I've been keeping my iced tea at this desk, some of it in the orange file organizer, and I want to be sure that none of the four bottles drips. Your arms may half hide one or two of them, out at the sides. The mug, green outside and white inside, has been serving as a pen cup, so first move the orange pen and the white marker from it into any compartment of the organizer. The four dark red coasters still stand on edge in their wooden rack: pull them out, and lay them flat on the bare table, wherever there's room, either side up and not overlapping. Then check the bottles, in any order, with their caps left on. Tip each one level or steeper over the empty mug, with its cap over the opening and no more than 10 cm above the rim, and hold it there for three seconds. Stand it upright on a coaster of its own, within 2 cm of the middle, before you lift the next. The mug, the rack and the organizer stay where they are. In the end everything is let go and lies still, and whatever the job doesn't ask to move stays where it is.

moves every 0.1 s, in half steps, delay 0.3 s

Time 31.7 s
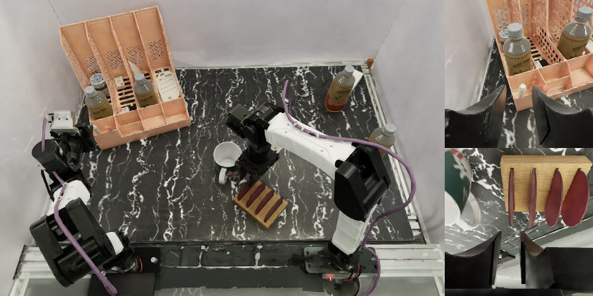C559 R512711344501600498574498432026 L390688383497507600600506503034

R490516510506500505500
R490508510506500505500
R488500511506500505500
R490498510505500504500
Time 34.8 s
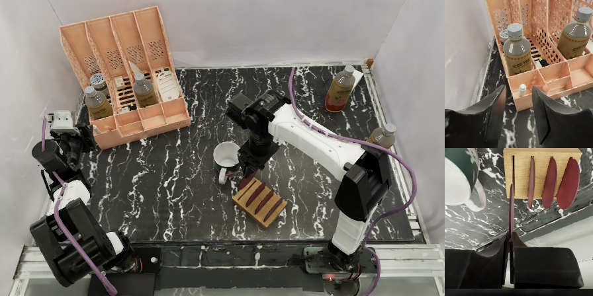C559 R512695343499600500574500432003 L390688383497507600600506503034

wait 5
R496472525513500511499
R489448550522500521499
R482426582535504532499
R480416606541506537499
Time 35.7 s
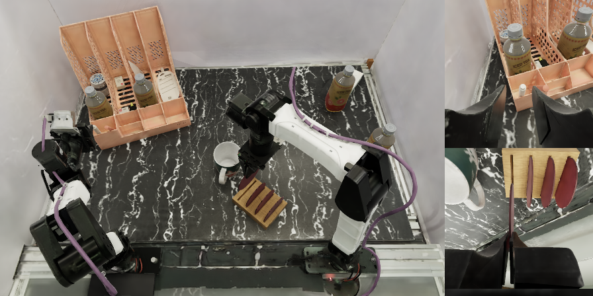C559 R512694344498600501574502432003 L390688383497507600600506503034

R471432634545506539498
R458448654548506539498
R444488676549506541498
R435518691550506543498
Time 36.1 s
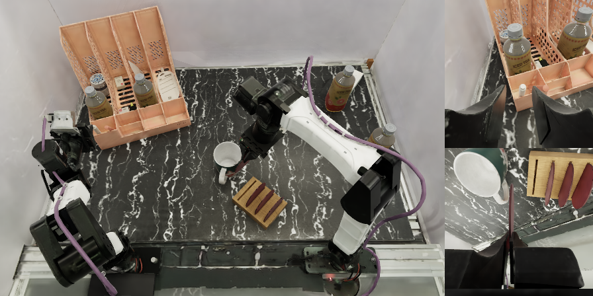C559 R511682355485597517569523431003 L390688383497507600600506503034

R429552696548504542498
R431578692545504542498
R435590677544502540498
R438586668546502543498
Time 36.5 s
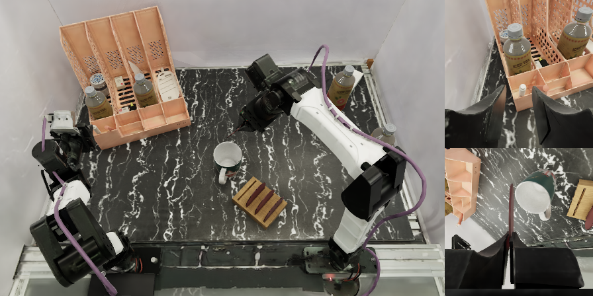C559 R506680378470587540557550435003 L390688383497507600600506503034

R445588653546502541498
R451590641544502540498
R459602611536502533498
R463610583528500529498
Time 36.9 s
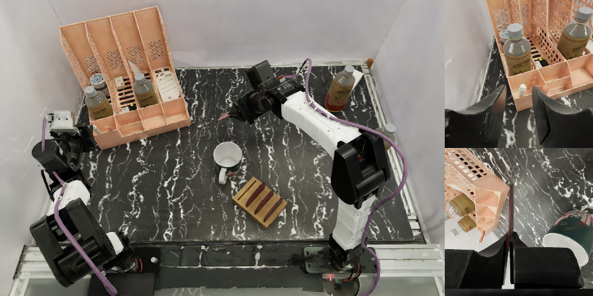C559 R500697399462575554547566441003 L390688383497507600600506503034

R473594551520498520498
R480576534513498515499
R487552524510498510499
R490542517507498510498
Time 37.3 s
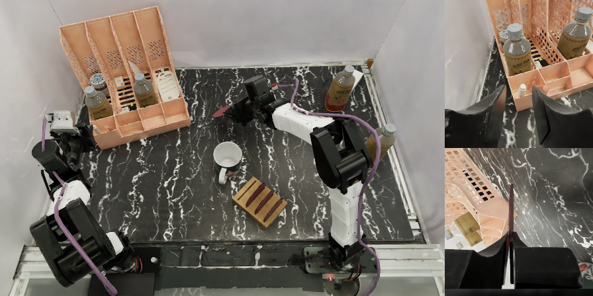C559 R496715411457566561540575447003 L390688383497507600600506503034

R495536511503496508499
R496534505502496506498
R500530503502496506498
R500526503502498506498
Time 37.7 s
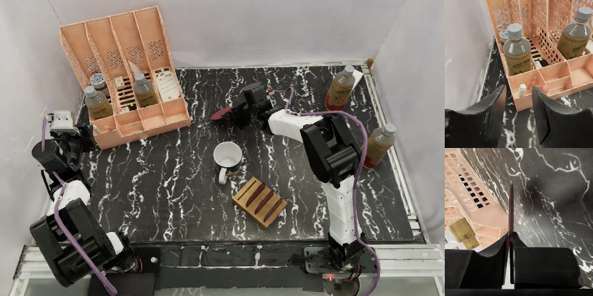C559 R495719413456563563538577450003 L390688383497507600600506503034

R500528503501498504498
R500528503
R500526503501498504527
R501516504501498504527
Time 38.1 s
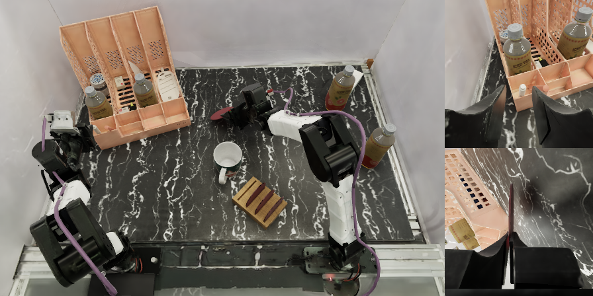C559 R495720413455563564538578450003 L390688383497507600600506503034

R501502504502498503522
R499490506
R498490504
R497494500
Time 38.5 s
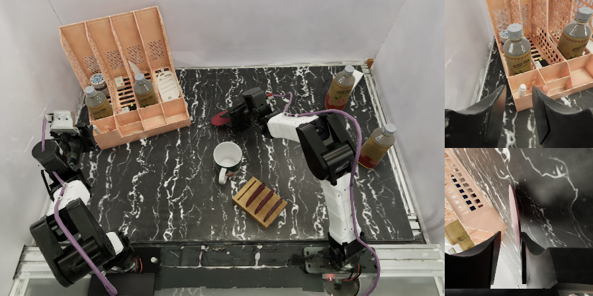C559 R495724413454563562538578449029 L390688383497507600600506503034

R499496498
hold
hold
hold
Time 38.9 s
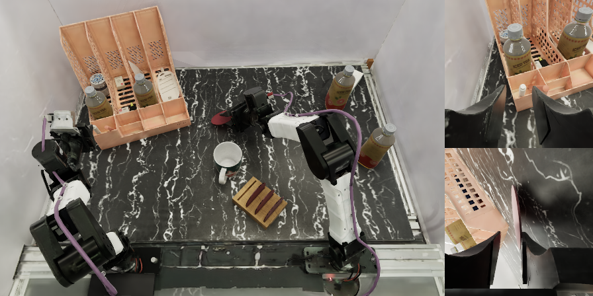C559 R495724414453562563537578450029 L390688383497507600600506503034

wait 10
R500494497505500504500
R505490494511500505500
R513502481511500505500
R522506472508500504500
R527498466507498503500
R532488462507498503500
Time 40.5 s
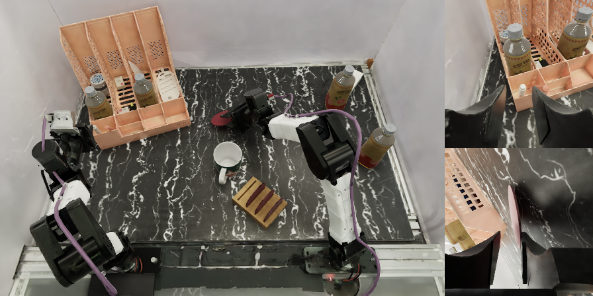C559 R497727411453563562538578449029 L390688383497507600600506503034

R545484443495498496500
R558486426486496490500
R569460411474492481500
R577444398464490477500
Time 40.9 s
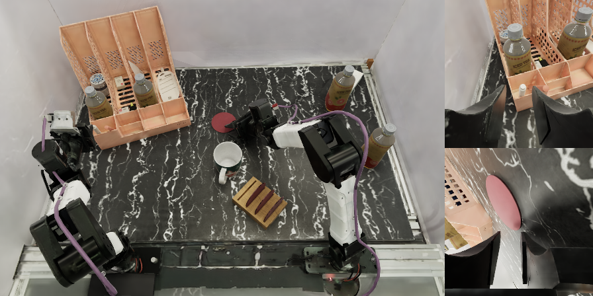C559 R501729403454565560538576448029 L390688383497507600600506503034

R579434387456488473500
R580436378451488469500
R572440370447486467500
R564440363444484466500
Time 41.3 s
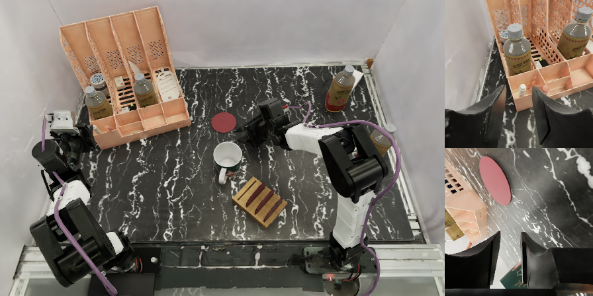C559 R510718391457574552545568441029 L390688383497507600600506503034

R558442348440482464500
R554442336436482462500
R542448325432480460500
R533452319431478459500
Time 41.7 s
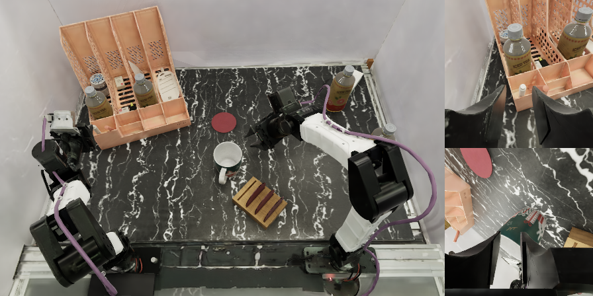C559 R518706376465587534555549432029 L390688383497507600600506503034

R518466337439478463500
R511478361449480467500
R507516397460486475500
R502548424469490481500
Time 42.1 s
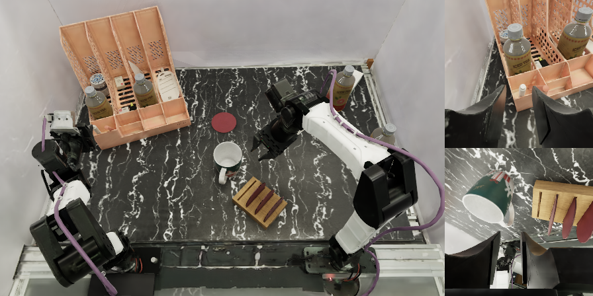C559 R519695356475597509567523430029 L390688383497507600600506503034

R507568451474496484500
R513580463477500485500
R509560479483504487500
R503540488489504491500
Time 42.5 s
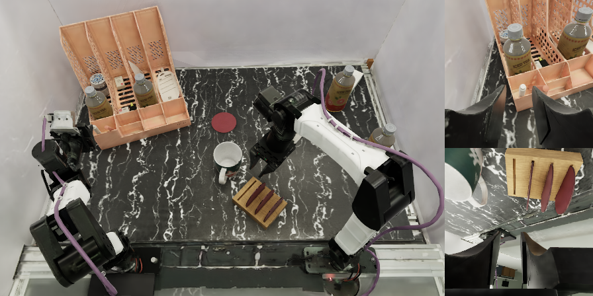C559 R519698343483598494575509434029 L390688383497507600600506503034

R501524492491504494500
R503522490490502493500
R505522487490502493500
R507522485489502491500
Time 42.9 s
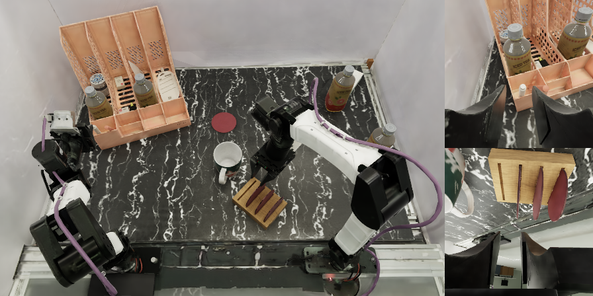C559 R519702343484599493574507434029 L390688383497507600600506503034

R507520485490502493500
R505514489491502494500
R504506492495502496500
R504500495
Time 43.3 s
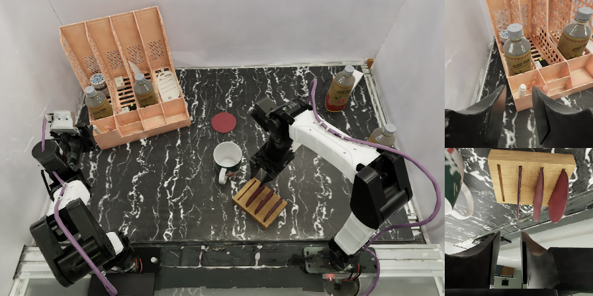C559 R519703342486599490574504433029 L390688383497507600600506503034

R504498495
R504498495
R502498496
hold
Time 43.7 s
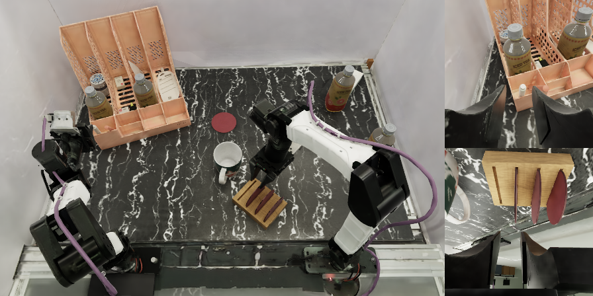C559 R520704341487599489574502432029 L390688383497507600600506503034

hold
hold
hold
R493516505502498503500
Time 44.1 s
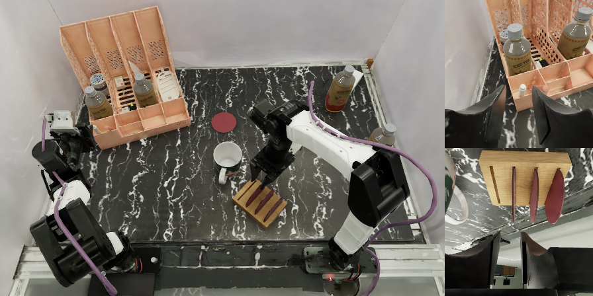C559 R520704341488599488574501432029 L390688383497507600600506503034

R487532509506498505500
R486548508506498505500
R481552511506500505500
R484546509505500504500
R486540505502500503500
R489528505
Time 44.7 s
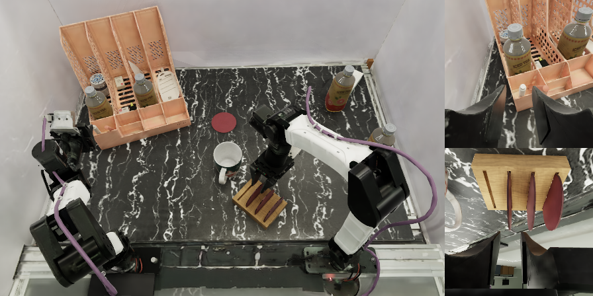C559 R520710339489598487574499433029 L390687383497507600600506503034

R491516509
R489508513
R489504513
R491504511
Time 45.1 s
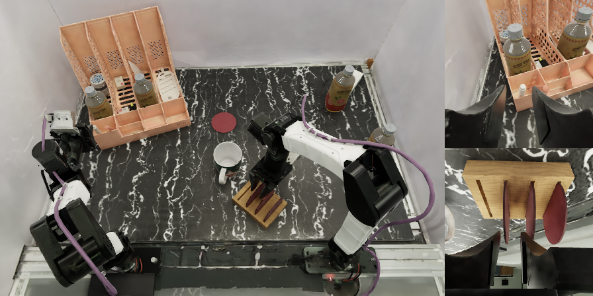C559 R520715338489598486574499433029 L390687383497507600600506503034

R493504510
R493504507502500503472
R495502506501500502472
R498500504501500502483
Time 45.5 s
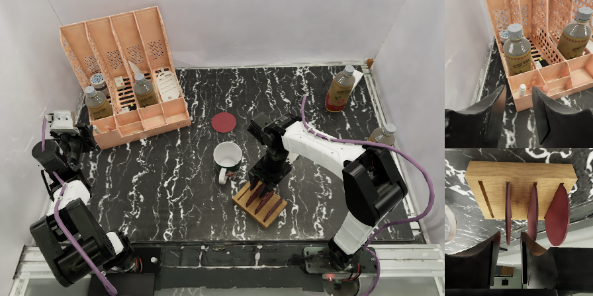C559 R519715339488598487574500433029 L390687383497507600600506503034

hold
hold
hold
R502472499
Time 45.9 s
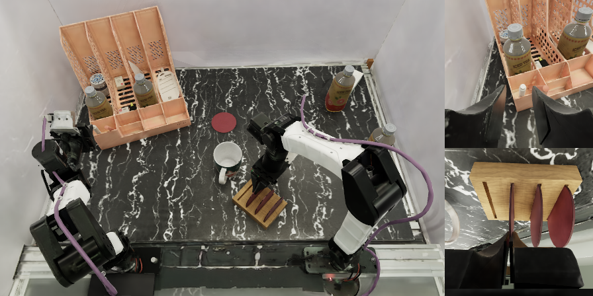C559 R519715339487598488574501433003 L390687383497507600600506503034

R505444497
R509420491499500498499
R514402485498500497499
R516394484
R516388484
R512406486501500502499
R509430489503498500499
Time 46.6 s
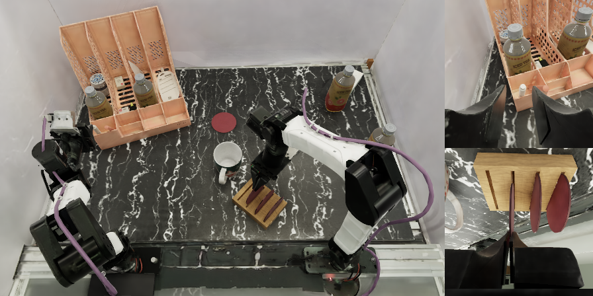C559 R519707340488598486574500433003 L390687383497507600600506503034

R512456486
R510466490
R508470494
R507472495
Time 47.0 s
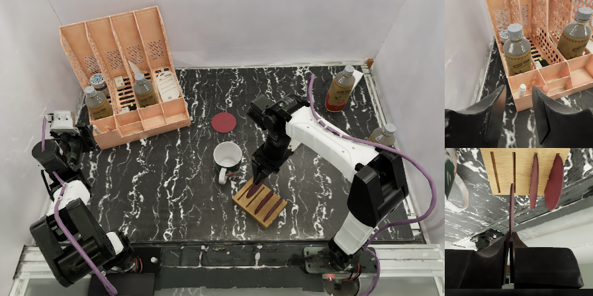C559 R519698339488598486574499433003 L390687383497507600600506503034

R505474497
R505474497505498504499
R503476498505500504499
R503480498
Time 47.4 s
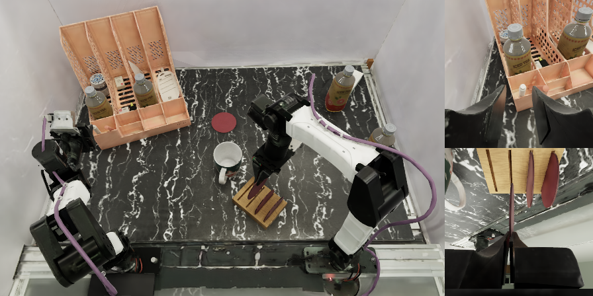C559 R519697339489598486574499433003 L390687383497507600600506503034

R502488499
hold
R501504502
R501504502
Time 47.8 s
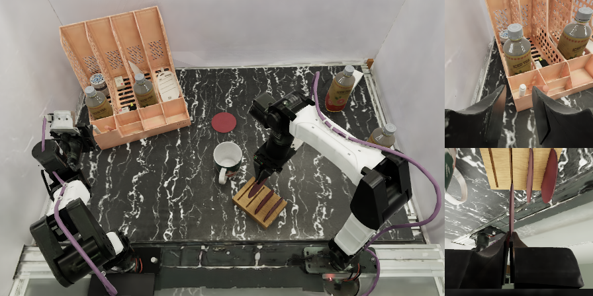C559 R520694338487598488574501433003 L390687383497507600600506503034

R501506502
R501504502
R501504502
R501504502
R500504500
R500504500
R500504500
R501508529510502503499
R500512559520506508499
R507514599532510514499
R512518627542514517499
R523520656551520520499
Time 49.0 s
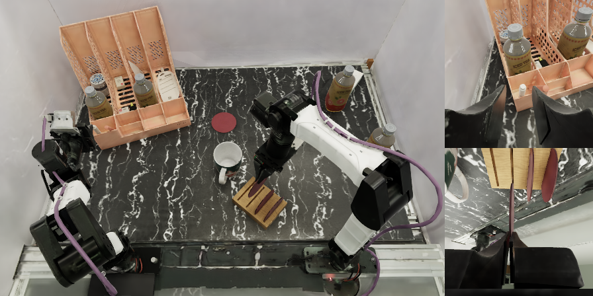C559 R519694340486598490574504432003 L390687383497507600600506503034

R528518679560524521499
R527522695565526525499
R522524706566528527499
R514524709567528528499
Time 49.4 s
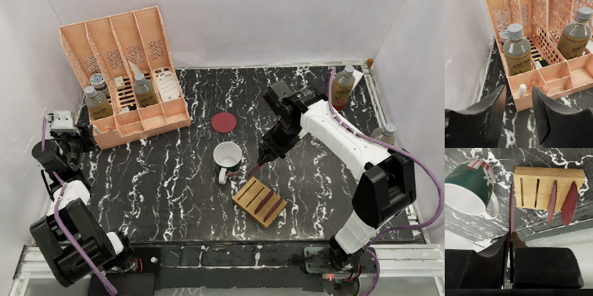C559 R524697359477597509564522427003 L390687383497507600600506503034

R508522711568528530499
R506522705567528531499
R507516699565528532499
R508520679561526530499
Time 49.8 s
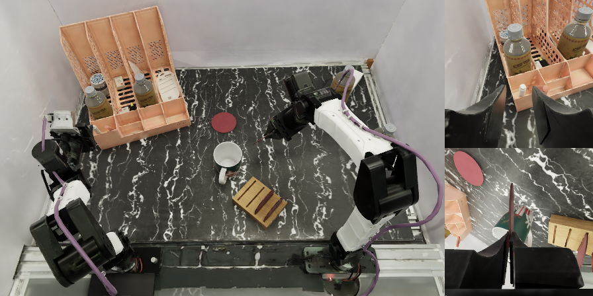C559 R530702385471588538549548427003 L390687383497507600600506503034

R508526659555524529499
R500540616545516525499
R493548586536510519499
R488544558528506515499
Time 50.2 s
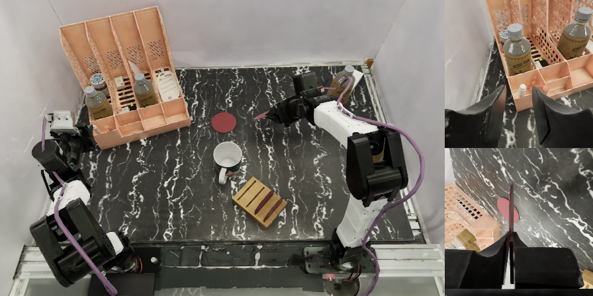C559 R533711409470574560535568435003 L390687383497507600600506503034

R489536543521504512499
R492516533517502510499
R491504526513502508499
R496502518509502506498
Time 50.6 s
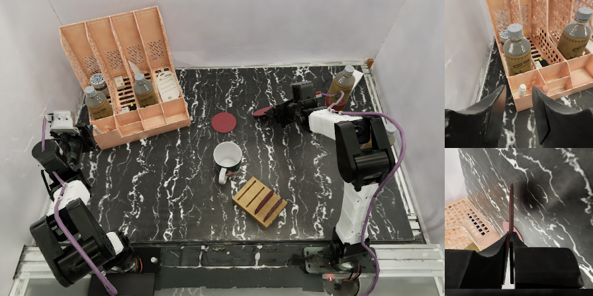C559 R533722416468567567529574440003 L390687383497507600600506503034

R498502514508502504498
R497502512508502504498
R497500512506502505498
R497500512506502505498
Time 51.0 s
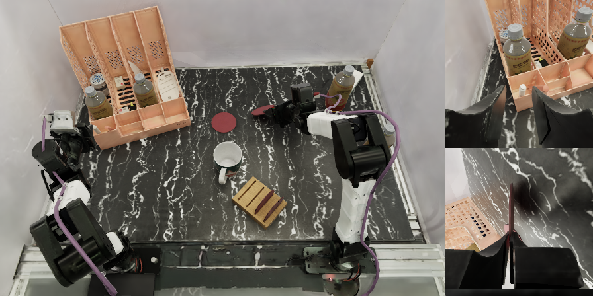C559 R532722418467565569528576442003 L390687383497507600600506503034

R498502511506502505498
R497500510505502504527
R499500506504502502527
R501498504504502502522
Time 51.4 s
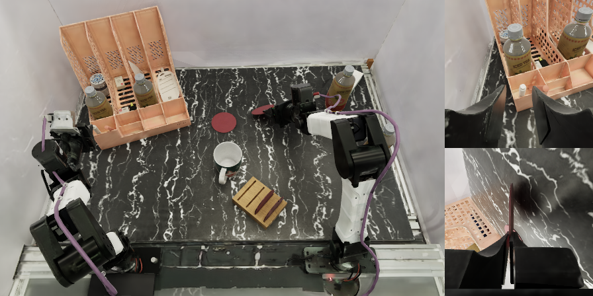C559 R532723419467563570527577443005 L390687383497507600600506503034

hold
hold
hold
hold
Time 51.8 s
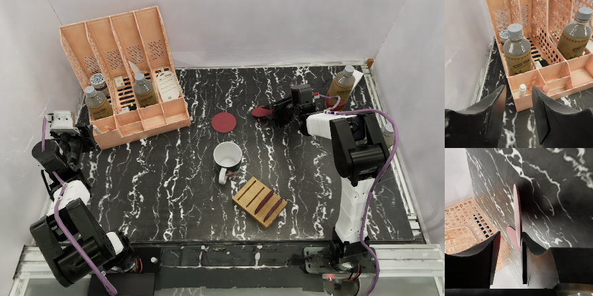C559 R532723420467562571526579444029 L390687383497507600600506503034

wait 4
R503510493502500499500
R506516488504498499500
R511518475
R517510468507498500500
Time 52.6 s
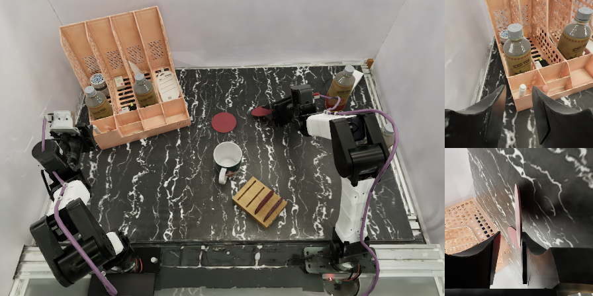C559 R532723419467561572526579445029 L390687383497507600600506503034

R521502458504498499500
R524488451504498499500
R522472428495494496500
R524480399481490491500
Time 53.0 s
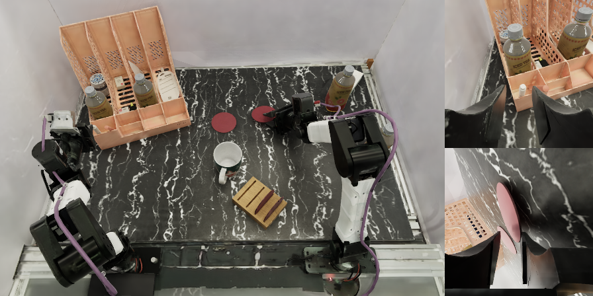C559 R535731413468564570526577441029 L390687383497507600600506503034

R506456378468480483500
R491438364460474479500
R482428351453470475500
R477428341447468474500
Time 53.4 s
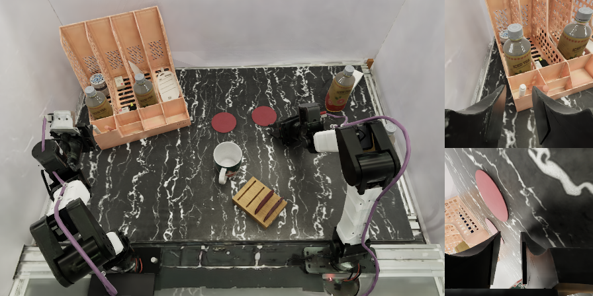C559 R538729401468569565528572437028 L390687383497507600600506503034

R476428335443466472500
R482428328440466472500
R490424315436466469500
R496418306435466468500
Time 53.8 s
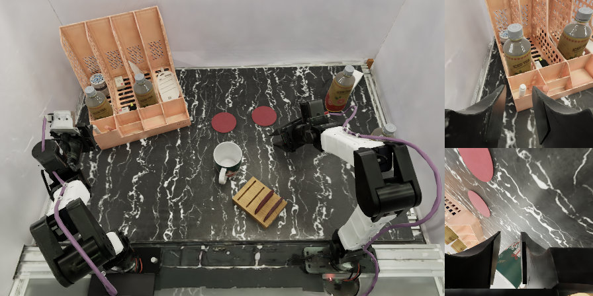C559 R535717383468582547541556429028 L390687383497507600600506503034

R498416305436466465500
R501416305434466463500
R496430330445468468500
R494442354456472473500
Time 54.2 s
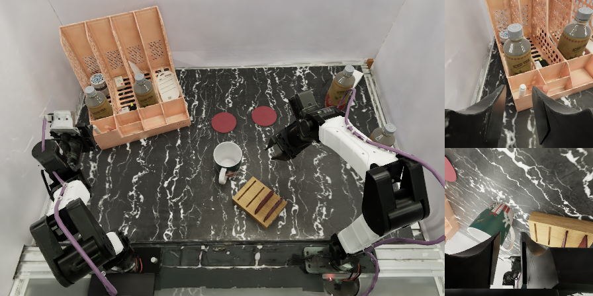C559 R530705362472594519558532425028 L390687383497507600600506503034

R497488386465478478500
R498522415474484481500
R507544441480494485500
R515556452482498486500
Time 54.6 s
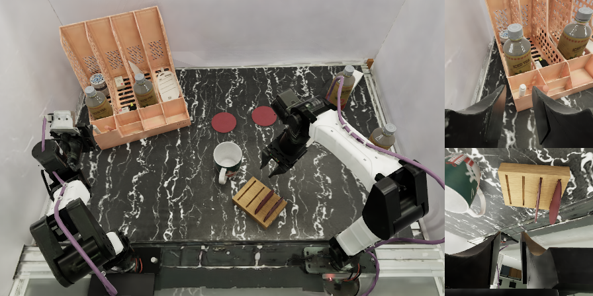C559 R525697343480598498572513432028 L390687383497507600600506503034

R514540468486500488500
R509518479491500491500
R507504485495498493500
R507500483495498493500
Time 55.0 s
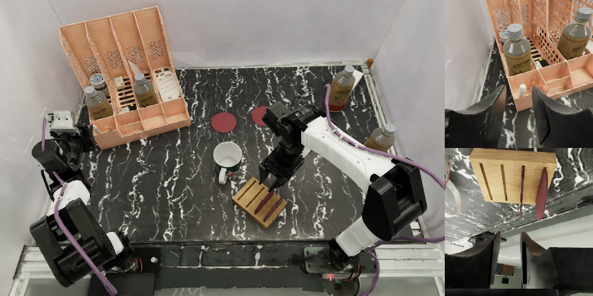C559 R525704337485598490574505433028 L390687383497507600600506503034

R509500481493498493500
R509500479493498493500
R510500480493498493500
R512500482493500493500
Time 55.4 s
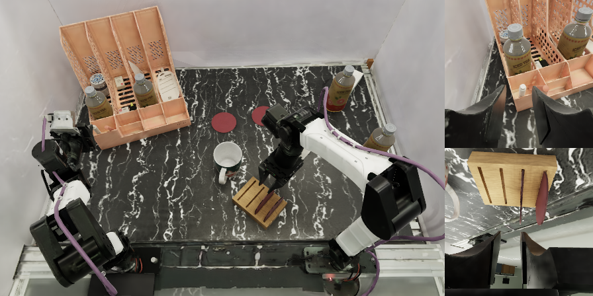C559 R525704338484598491574505433028 L390687383497507600600506503034

R511500487495500493500
R507500493
R505500497
hold
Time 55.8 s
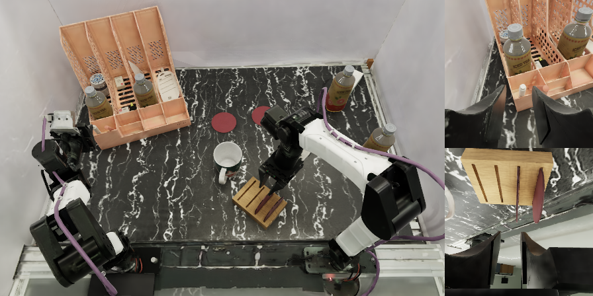C559 R526704336486598488574502433028 L390687383497507600600506503034

hold
hold
hold
R492516506503500505500
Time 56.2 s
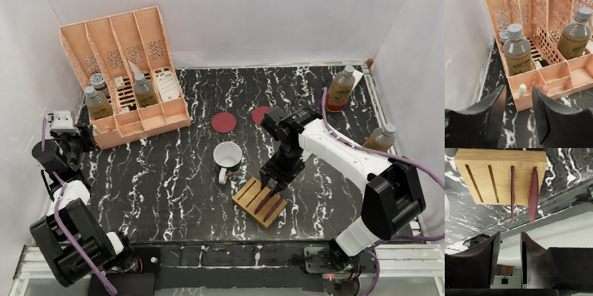C559 R526705335488598487574500433028 L390687383497507600600506503034

R487534509506502505500
R485550506506502505500
R482554506506500505500
R485546503505500504500
R488540501502500503500
R491526504
R492516506
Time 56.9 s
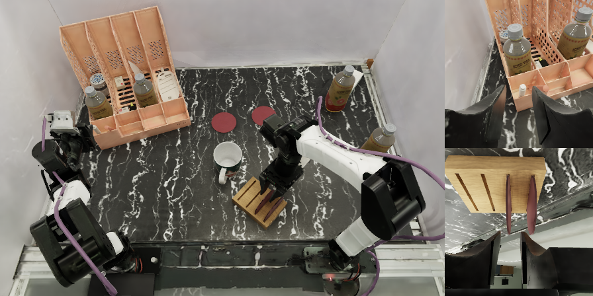C559 R526713333489598486574499433028 L390687383497507600600506503034

R491508509
R490504507
R492504506
R493504505
